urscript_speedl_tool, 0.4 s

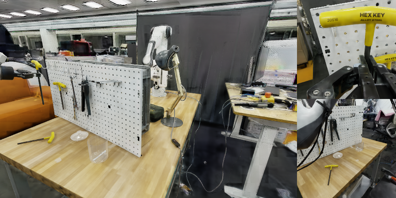R -677 149 900, 61 17 78, 76 15 -63, 9. Camera 473, 1 31 95, 100 -2 0

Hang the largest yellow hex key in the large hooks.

speedl(in_tool([0.007, -0.005, 0.013, 0.07, 0.03, -0.13]), a=5)
rq_move(255)
